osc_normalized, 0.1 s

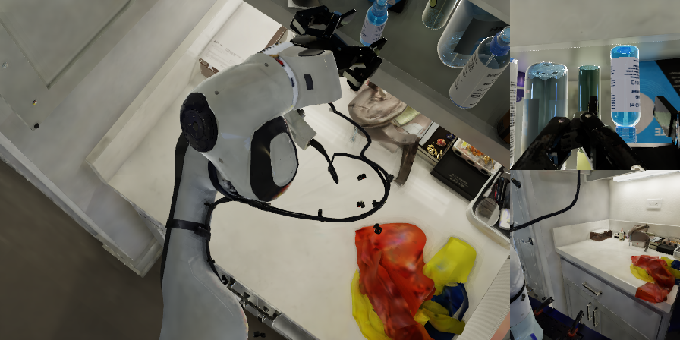R 748 -108 604, 77 -46 -44, 51 86 -1, 58. Camera 225 -103 1539, 27 9 -96, 30 -95 0

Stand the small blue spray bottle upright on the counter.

[0.017, -0.011, -0.010, 0.000, 0.000, 0.000, -0.33]
